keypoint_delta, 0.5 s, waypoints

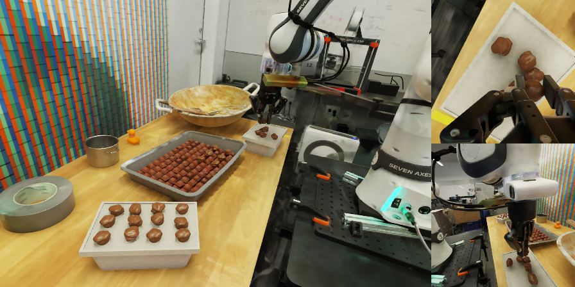R 206 293 841, 1 100 0, -99 1 -17, 24. Camera 414, 4 43 90, 100 -9 0

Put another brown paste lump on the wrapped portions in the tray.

R332513405494501495502500503
